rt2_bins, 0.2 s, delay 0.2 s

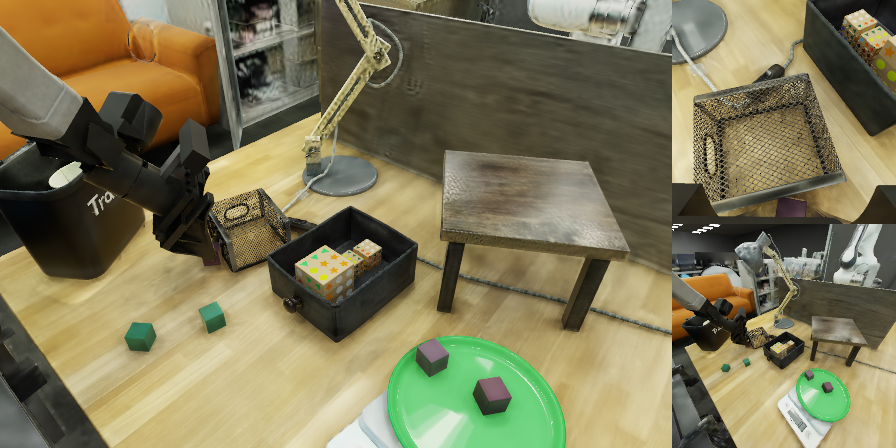R 425 88 31, 59 -38 -71, -56 -83 -3, 44. Camera 143 -405 468, 61 51 -60, 63 -78 -2

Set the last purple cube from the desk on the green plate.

0 127 127 127 127 129 128 103
